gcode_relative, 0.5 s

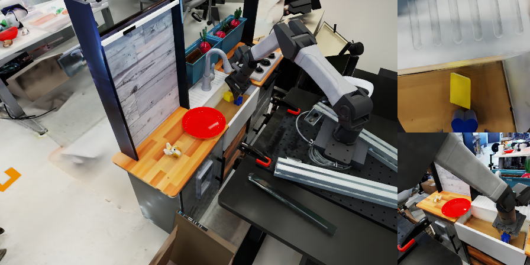R 461 -264 67, 39 -4 -92, -15 -99 -2, 53. Camera 90 680 880, 37 -57 -74, -84 -54 0

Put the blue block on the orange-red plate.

G91 G1 X0.2 Y-0.5 Z-15.1 A0.0 B0.0 C0.0 S53.9
